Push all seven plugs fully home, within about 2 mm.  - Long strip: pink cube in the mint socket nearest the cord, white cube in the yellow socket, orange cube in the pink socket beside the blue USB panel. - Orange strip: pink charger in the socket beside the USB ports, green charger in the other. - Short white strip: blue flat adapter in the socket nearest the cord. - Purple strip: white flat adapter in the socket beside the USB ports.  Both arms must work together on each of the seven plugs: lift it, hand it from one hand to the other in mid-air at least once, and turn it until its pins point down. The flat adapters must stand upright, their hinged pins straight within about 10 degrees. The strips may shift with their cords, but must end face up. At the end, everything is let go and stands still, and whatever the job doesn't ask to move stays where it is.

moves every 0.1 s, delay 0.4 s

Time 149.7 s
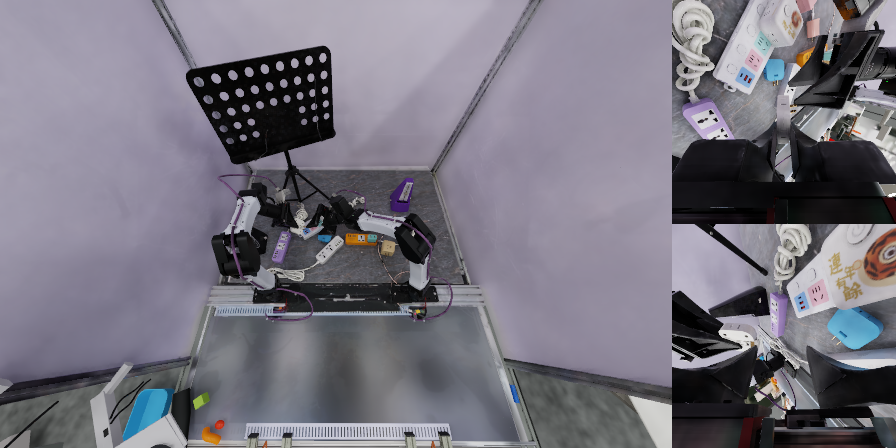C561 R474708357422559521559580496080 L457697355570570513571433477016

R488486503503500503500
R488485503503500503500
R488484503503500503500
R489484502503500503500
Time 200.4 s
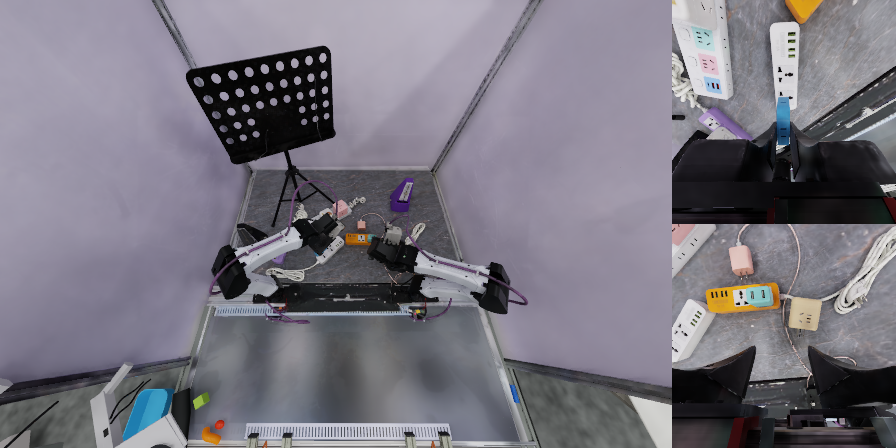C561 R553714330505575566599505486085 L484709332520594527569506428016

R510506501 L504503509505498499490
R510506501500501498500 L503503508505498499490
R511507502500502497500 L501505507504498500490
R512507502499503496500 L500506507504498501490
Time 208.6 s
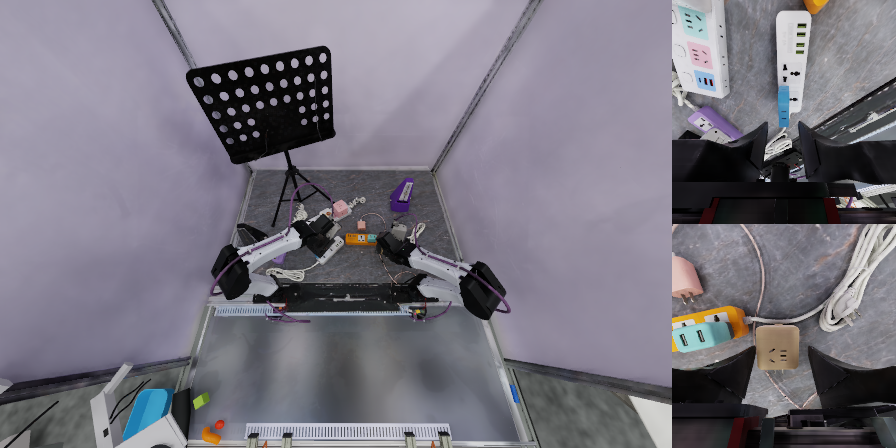C561 R565729341517576563597499475085 L482713332519595525572503431045

R496505502499499503500 L503486502
R494504501499499503500 L502488501
R493503501499498503500 L502488501
R492501501499498504500 L502489501
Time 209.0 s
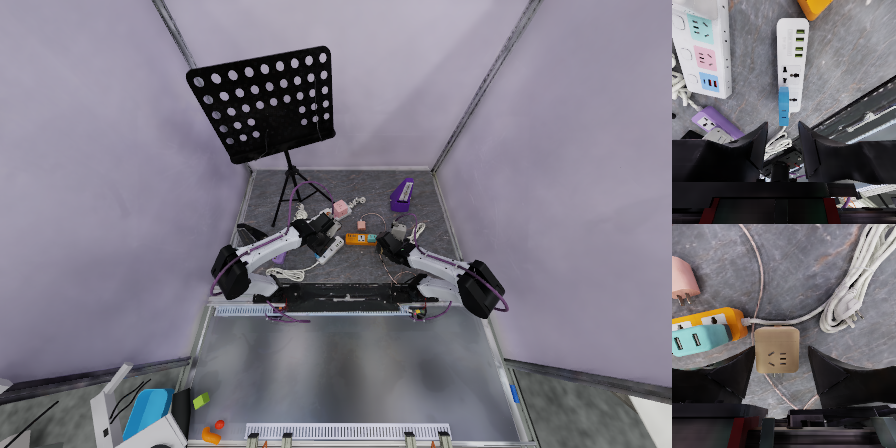C561 R565730341518576563597499474085 L482711333520595525572503431045

R491501502500498504500 L502493501
R491501502500498504500 L500498500
R491501502500498504500
R493501501499498503500
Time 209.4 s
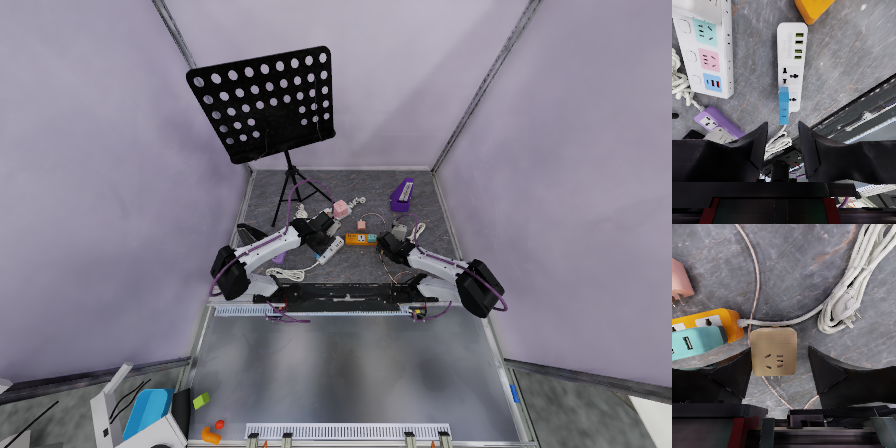C561 R566731341519576562596498474085 L483709333521594526572503431045

R495500500
R497500500
R498499501
hold
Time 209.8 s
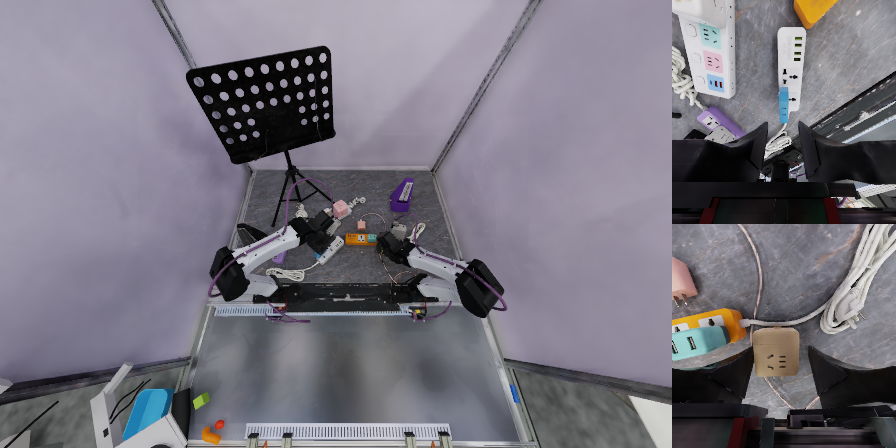C561 R565731342517577562597500474085 L483708334522594527572503431045

hold
R500498501
R500498501
R500498501
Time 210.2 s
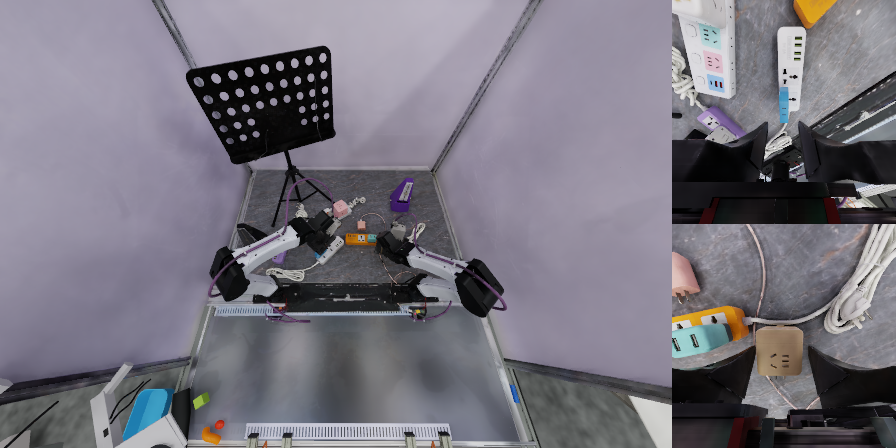C561 R564732341515577561597501475085 L483708334522594527572503431045

R500498501
R500498501
R500498501
R500498501
R499498501
R500498501
R500498501
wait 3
R500499501501501500460 L504499497496502499500
R500499501501501500460 L507498493493505497500
R500499501501501500470 L512494495490506494506
R499499501501501500488 L515489497489506492506
R503501497499500498488 L516485501489506491509
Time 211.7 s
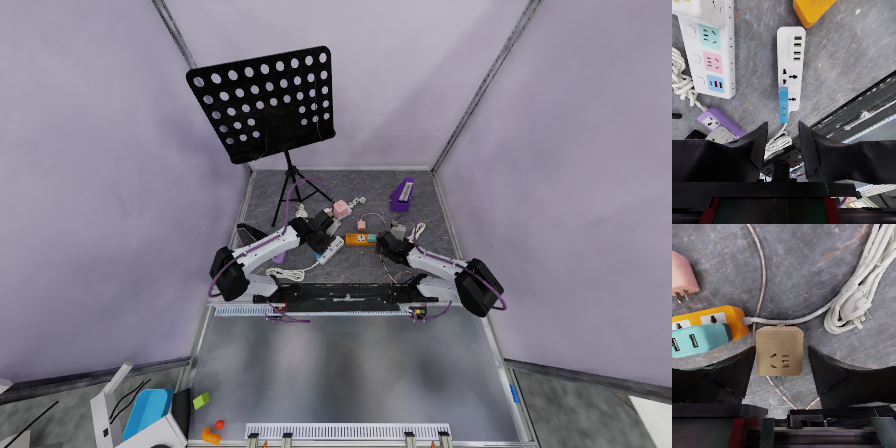C561 R564732341515578561597501476080 L483708333522594527572503430045

R506503493497500497487 L516485501488506491505
R508494493496501496490 L515485499487506491508
R508486492496501496490 L515485498487506491505
R505473495498501497490 L515485497486506491508
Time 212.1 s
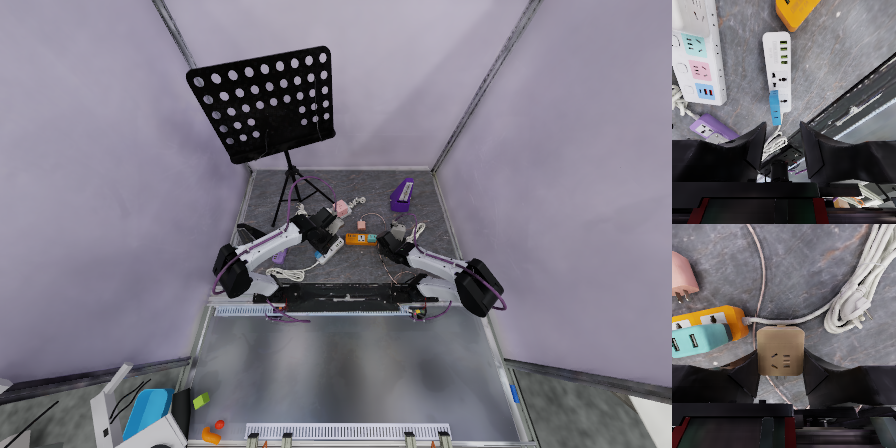C561 R564732341515578561597501476058 L487706333529594518568493427051

R502464500501501499490 L516485497486507491505
R503463501503500499490 L516485497486507490508
R506467500503500497490 L515485497486507490505
R500468499506497496490 L513485496487506491507
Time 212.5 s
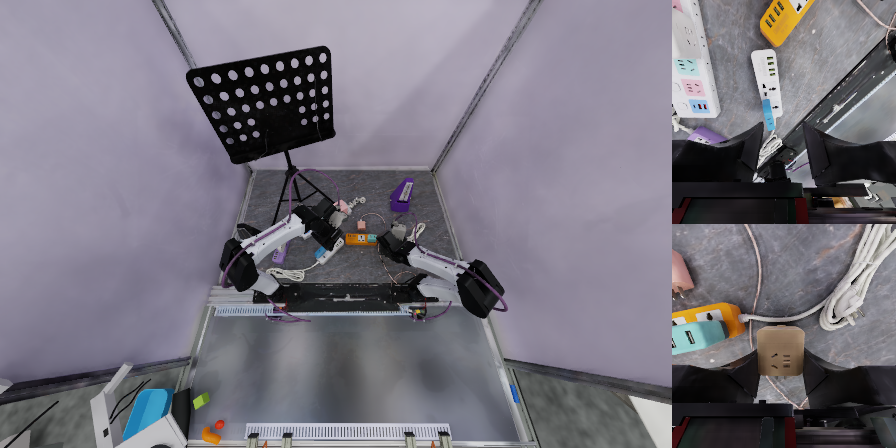C561 R565730340517579559597498476058 L493702335538592508563480425060

R492466500509494497490 L512485495488506492505
R485463502512491498490 L510486495488505492500
R479462503515489499490 L511486495487505492505
R476461502518487499490 L512484496486505491500
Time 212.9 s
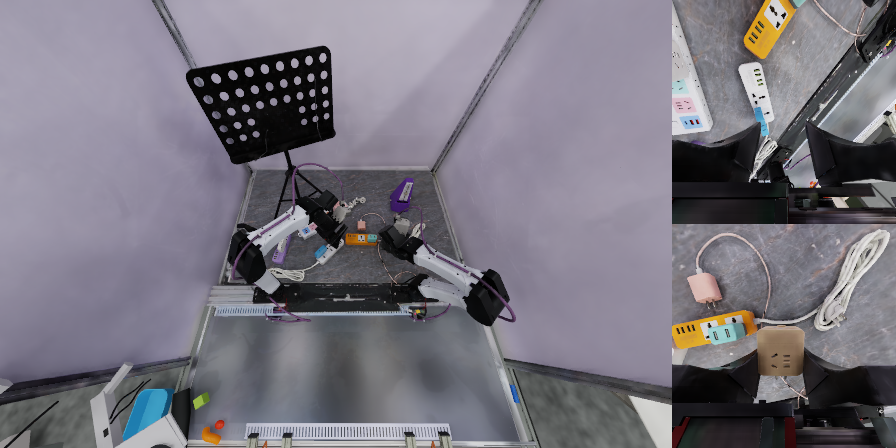C561 R565718342515576563597501475058 L498699337546589496557467425068

R472465501519485499490 L514483497486506490506
R470466501521485499490 L515482496485506490500
R469467504522485500490 L515481496485506490500
R468469504523485501490 L515481495485506489500
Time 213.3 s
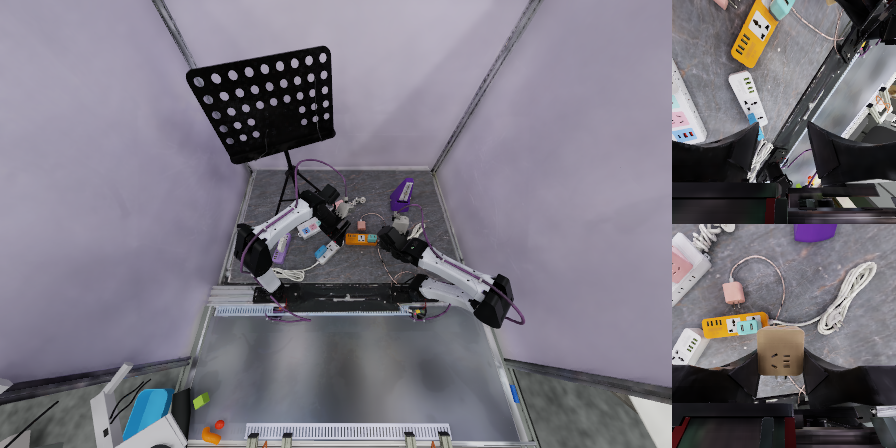C561 R559708341508569572599504486058 L503695338552584486551457426075

R469474503522485501490 L514480495484506489500
R470480501522485500490 L514480495484506489500
R470488498521484499490 L517480500485505488500
R469491498520484499490 L520481502486504488500
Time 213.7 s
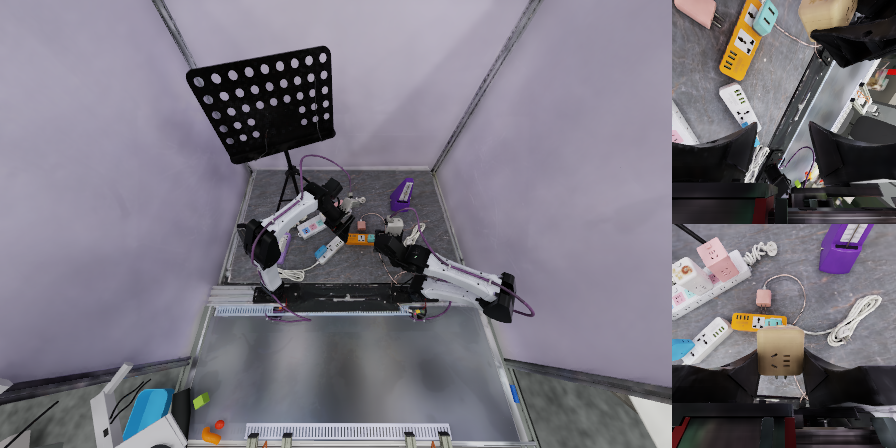C561 R549699339493556583600504506058 L508692340558578476543446428079

R477492500515489500490 L514485499489502491500
R477491500515490502490 L512490496490502493500
R478492500515490503490 L509494492491502495500
R478496498514489502490 L511495493492502496500
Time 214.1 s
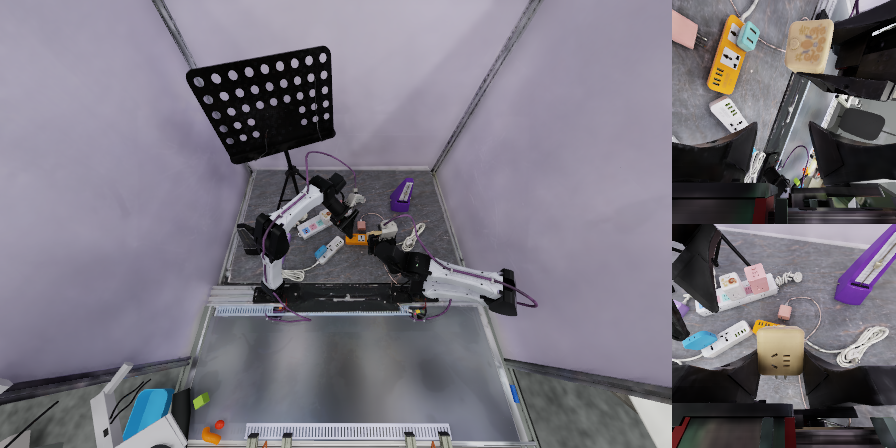C561 R540693338476540589597502525058 L515688342563569465534435432079

R480498498513490503490 L509497491493502497500
R481496498511491504490 L507497491494502498500
R482499497509492504490 L505496489494501498500
R484501497508493503490 L504496489495501498500
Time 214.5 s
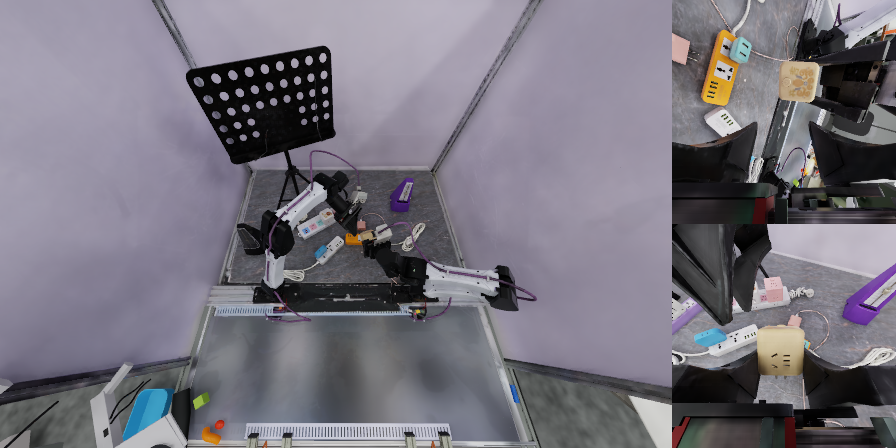C561 R534692337466529590593497536058 L518687343566564461529430435079

R487504497506494502490 L503496491495501498500
R491507497505495501490 L502496491494500498500
R493508497503495501490 L501496491494500499500
R494506497502496502490 L501496492494500499500
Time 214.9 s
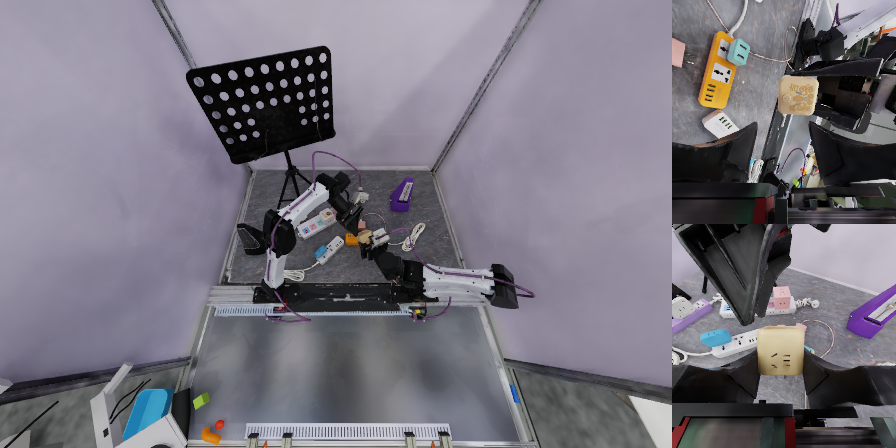C561 R530692337460520589591495542058 L520688342566563459528429436079

R494504497502496502490 L501497491494500499500
R494504497501496501490 L501497492495500499500
R495506496501496501490 L500498493496500500500
R495506496501496500490 L499499495
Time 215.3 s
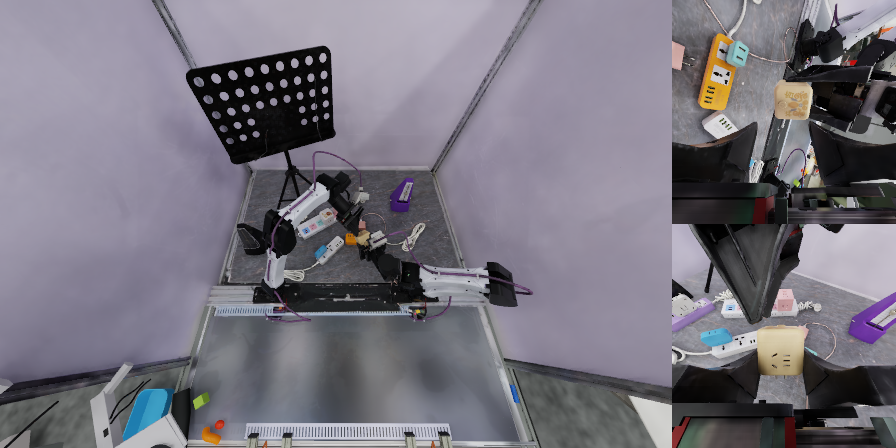C561 R529693337458517589590492544058 L520688342567562459527429435079

R495506497500497500490 L499499497
R496502498 L498499498
R497499499 L498499499
R499498499 L499498500
